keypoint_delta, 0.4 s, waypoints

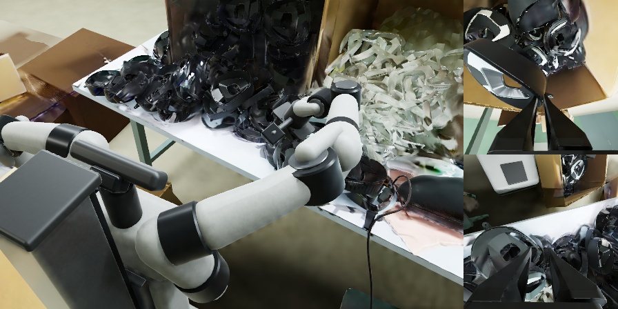R 125 693 757, -33 93 18, -66 -37 66, 29. L -556 1113 827, -26 92 31, -86 -7 -51, 11. Camera 843, 0 70 71, 100 0 0

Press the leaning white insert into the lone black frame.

R500500500503501497497498503 L494525500505501501485500491
